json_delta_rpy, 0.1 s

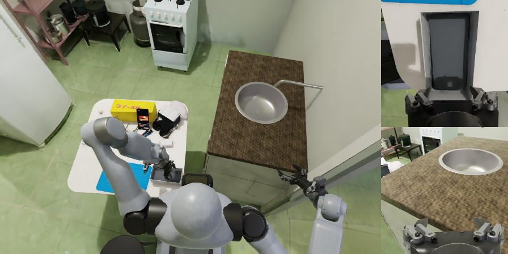R 298 -467 238, 78 27 -57, 33 -94 0, 90. L 292 125 58, -2 -29 -96, 100 -5 0, 81. Camera -124 12 1311, 51 2 -86, 4 -100 0

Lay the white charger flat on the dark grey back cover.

{"left": {"position": {"x": 4.0, "y": 1.0, "z": 14.7}, "rotation": {"roll": 1.0, "pitch": 0.1, "yaw": 0.2}, "grip": 0.87}}
